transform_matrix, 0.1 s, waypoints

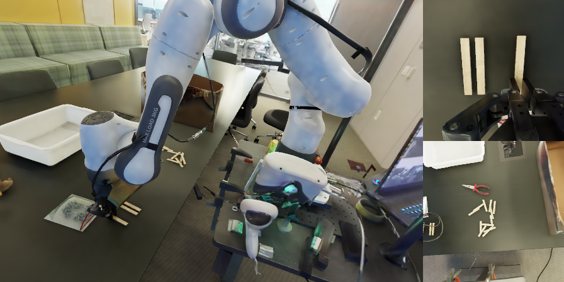R 469 343 17, 0 0 -100, 1 100 0, 9. Camera 89 662 599, 25 -82 -51, -91 -38 16
matrix: -1.000 0.005 -0.003 0.469 0.005 1.000 0.001 0.343 0.003 0.001 -1.000 0.017; gripper: 0.009

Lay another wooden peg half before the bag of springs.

matrix: -1.000 0.001 -0.004 0.468 0.001 1.000 0.001 0.343 0.004 0.001 -1.000 0.026; gripper: 0.022
